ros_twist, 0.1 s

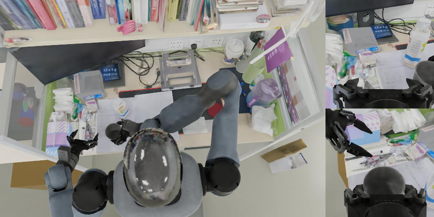R 289 212 78, 22 67 -71, 95 -31 0, 83. L 296 332 105, 77 -22 -60, -25 -97 2, 103. Camera -49 -21 1299, 34 -2 -94, -8 -100 -1

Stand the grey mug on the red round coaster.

right_twist: {linear: {x: 0.000, y: 0.000, z: 0.000}, angular: {x: 0.00, y: 0.00, z: 0.00}}
right_gripper: {position: 0.042}
left_twist: {linear: {x: 0.000, y: 0.000, z: 0.000}, angular: {x: 0.00, y: 0.00, z: 0.00}}
left_gripper: {position: 0.103}
